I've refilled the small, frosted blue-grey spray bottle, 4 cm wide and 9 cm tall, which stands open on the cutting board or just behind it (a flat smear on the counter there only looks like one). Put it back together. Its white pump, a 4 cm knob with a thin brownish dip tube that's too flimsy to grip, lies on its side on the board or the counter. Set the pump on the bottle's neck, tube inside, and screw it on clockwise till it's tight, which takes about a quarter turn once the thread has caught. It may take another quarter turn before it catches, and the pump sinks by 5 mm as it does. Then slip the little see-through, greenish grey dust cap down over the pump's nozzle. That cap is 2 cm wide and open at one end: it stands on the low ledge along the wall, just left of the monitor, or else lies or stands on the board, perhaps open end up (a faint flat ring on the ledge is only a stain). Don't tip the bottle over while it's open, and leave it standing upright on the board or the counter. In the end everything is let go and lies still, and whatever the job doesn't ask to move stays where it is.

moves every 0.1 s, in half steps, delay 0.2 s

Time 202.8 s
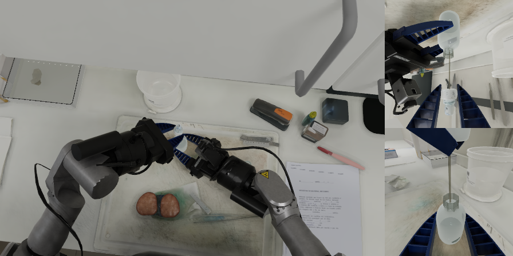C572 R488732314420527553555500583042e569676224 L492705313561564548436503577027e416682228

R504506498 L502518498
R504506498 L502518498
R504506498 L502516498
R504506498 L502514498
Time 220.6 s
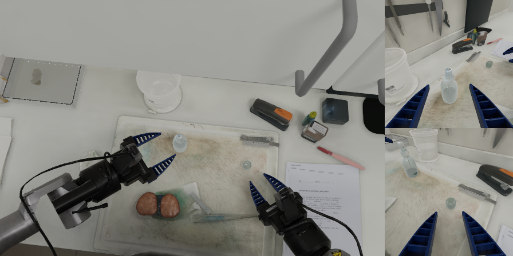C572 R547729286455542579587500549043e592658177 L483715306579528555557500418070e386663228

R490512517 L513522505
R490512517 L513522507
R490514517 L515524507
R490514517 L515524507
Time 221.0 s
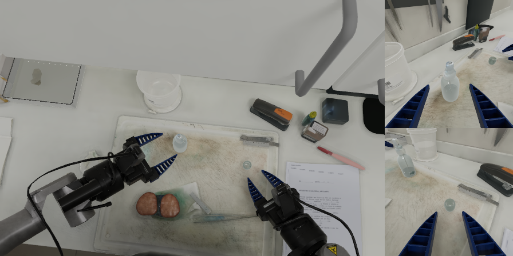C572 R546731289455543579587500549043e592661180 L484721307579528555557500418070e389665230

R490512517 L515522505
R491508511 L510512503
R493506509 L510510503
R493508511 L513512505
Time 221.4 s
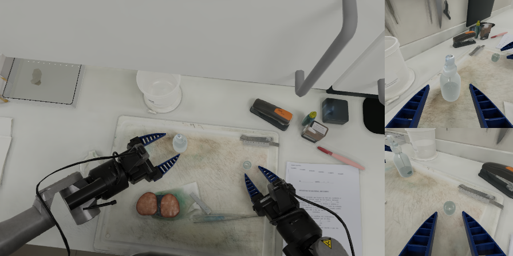C572 R544734292455542579587500549043e590664183 L485726309579528555557500418070e392668231

R491508513 L515514505
R491508513 L515512505
R491508511 L515512505
R493506509 L513510505
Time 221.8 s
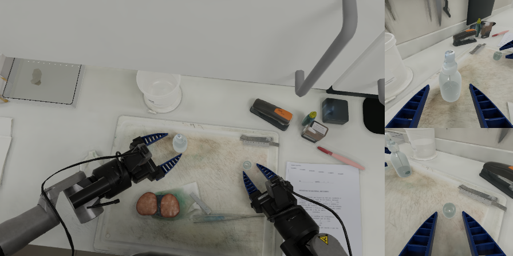C572 R543735294455542579587500549043e590665185 L487729310579528555557500418070e395670232

R495504507 L510506503
R495504507 L512504503
R493504507 L514502503
R493504507 L513502505
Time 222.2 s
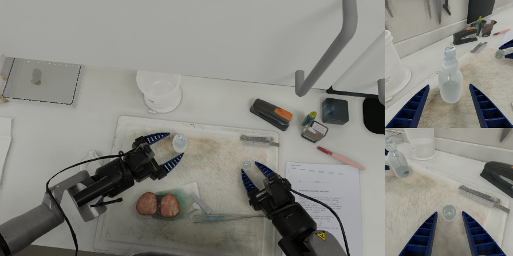C572 R542737296455542579587500549043e589666187 L488731311579528555557500418070e397671234

R495504507 L513502505
R495504507 L512502503
R493502507 L514502503
R493502507 L512502503
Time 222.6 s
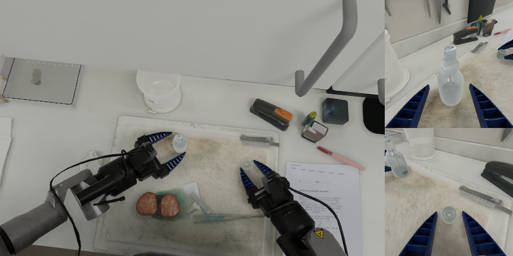C572 R542737297456542579587500549043e588667188 L489732312579528555557500418070e398672235

R495502507 L512502503
R495504507 L512502503
R495504507 L512502503
R493504507 L513500505
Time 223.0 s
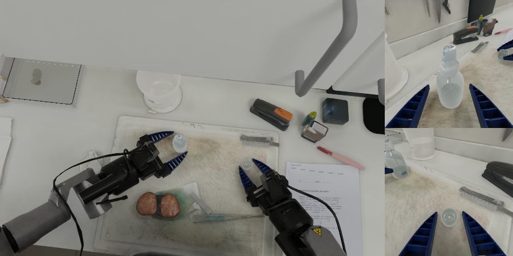C572 R541738298455542579587500549043e588668190 L491733313579528555557500418070e400673236

R495502507 L513502505
R494502503500500500467 L512500501500502498461
R496500500500502500467 L508498499500502498461
R496500500500500500479 L506496499500500498474
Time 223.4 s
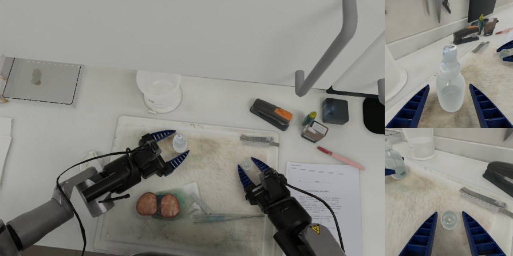C572 R540739300455542579587500549037e587668191 L492734314579528555557500418063e401673236

R496500498500500502490 L504498500500500498490
R498500498500500502490 L506498497500500498490
R502500500500500500490 L506498497500500498490
L504498500
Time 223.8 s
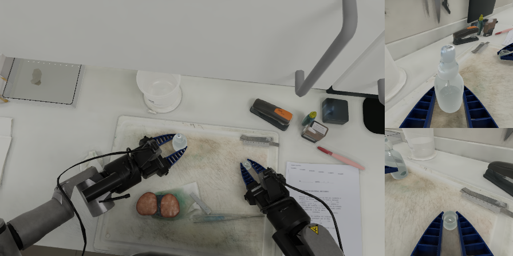C572 R540739300456542579587500549021e587669191 L492734314579528555557500418041e402673237

hold
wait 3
R494460503 L500476500
R490422503 L500452500
R464406505502500516490 L496442500
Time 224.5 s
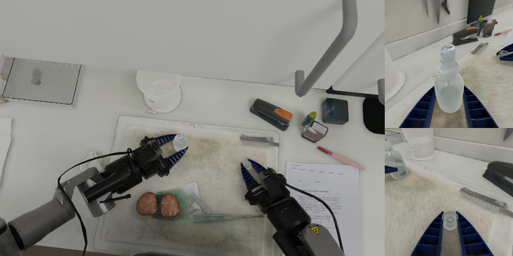C572 R540738300456543579588500548021e588668191 L493733313579527554557500418041e401673237

R446412505499502532490 L496444500
R441418510498504538490 L498444500
R443420513498504538490 L498444500
R441420514498502538490 L496444498
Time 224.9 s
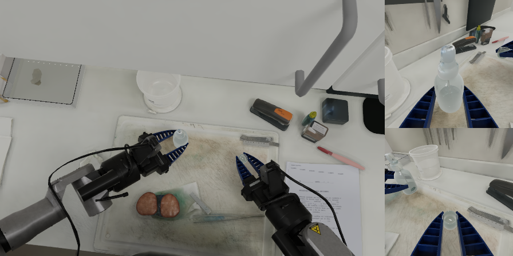C572 R534722301453538580588512547021e596661193 L493723314579527554557500418041e396670236

R439418514498500538490 L496444500
R439418516496500539490 L498444500
R439418516496500539490 L498444500
R461450508486504542490 L498454498
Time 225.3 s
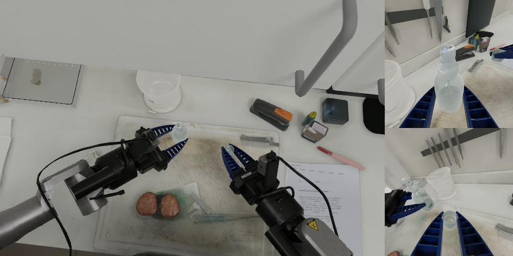C572 R521705303445524580580540544021e595662195 L493710314579527554557500418041e391665236

R486482501474508543490 L498466500
R502500500470510541490 L498472500
R504500500472508539490 L496472500
R504500502457512558490 L498482500
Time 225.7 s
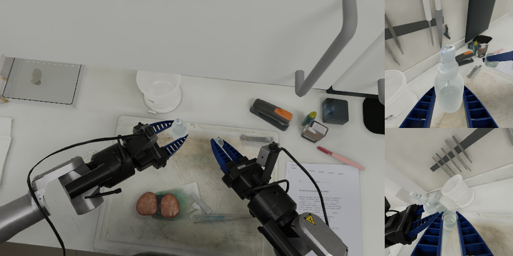C572 R514696305442517579565569533021e594664196 L493701313580527554557499418041e388662236

R502500502445518576490 L498494500
R502502502441518580490
R502502500439518580490
R504502502439518580490
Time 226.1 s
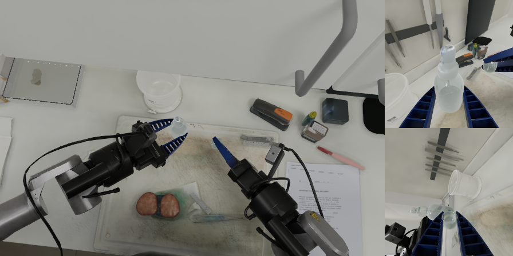C572 R514696305441517579525597498021e594664196 L493698313580527554557500418041e387661236

R500500500441518580490
R500502498441518580490
R500502498439518580490
R492494499465508550490
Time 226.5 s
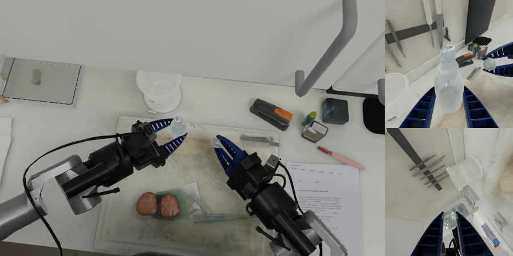C572 R515696305442517579464582456021e593665196 L493698313579527554557500418041e387661236

R484484500492500521490
R480474504499498512490
R480476504497500512490
R478474504499500512490
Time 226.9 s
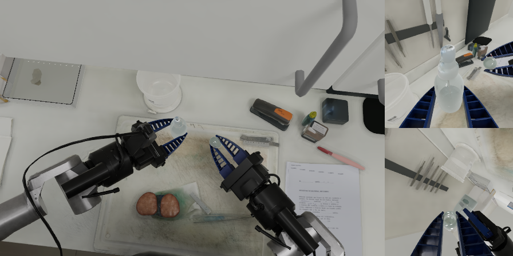C572 R513695305441515579439556443021e592665196 L493698313579527554557500418041e387661236

R480474504499498512490
R484476504499498510490
R482476502499498510490
R480476504497498512490
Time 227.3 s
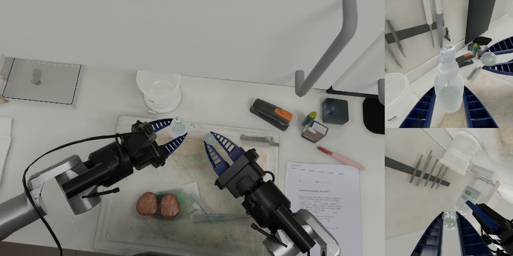C572 R509690306439511578435550442021e591667197 L493698313579527554557500418041e387661236

R480474504497498512490
R480474504497498512490
R480474502497498512490
R478476502499498512490
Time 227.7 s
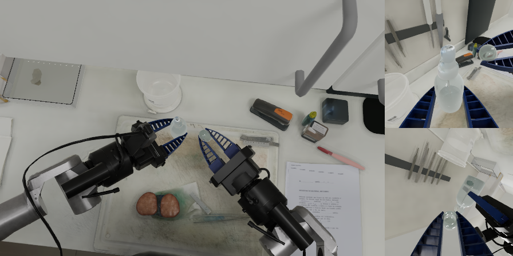C572 R506685307437508578432543441021e590668199 L493698313579527554557500418041e387661236

R482478502499498510490
R482478504497498510490
R480476504497498510490
R480474504499498512490
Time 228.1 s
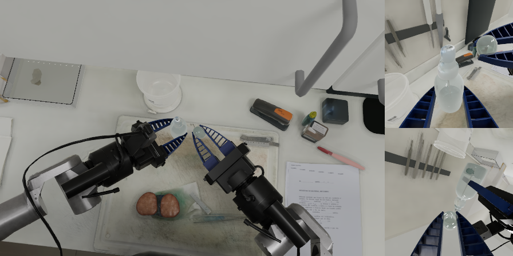C572 R502681307436504577429537439021e589669200 L493698313579527554557500418041e387661236

R480474504499498512490
R480476504497498512490
R480476504497498512490
R482478504497498510490
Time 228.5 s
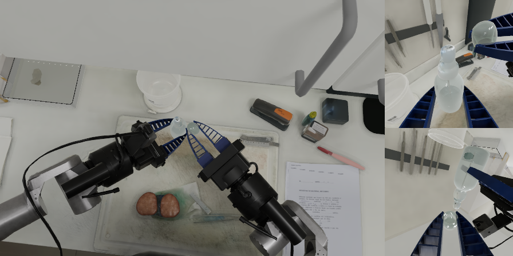C572 R499677308435500576428531438021e587670202 L493698313579527554557500418041e387661236

R480484506497496510490
R481486508497496512490
R483490508497496512490
R485490507497498510490
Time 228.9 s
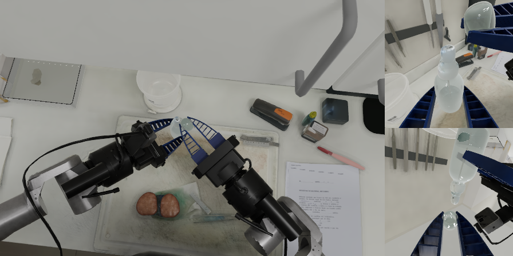C572 R495673310434496575426522436021e585672204 L493698313579527554557500418041e387661236

R487492507499498510490
R487492507499498510490
R488496505497498508490
R490494503499498506490
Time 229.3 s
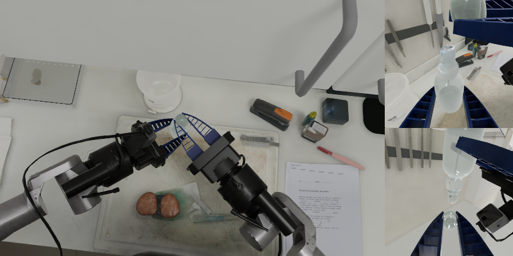C572 R492671311433492574426515435021e583673207 L493698313579527554557500418041e387661236

R492498505498498504490
R493502507499498506490
R493502507499498506490
R493504507497496506490
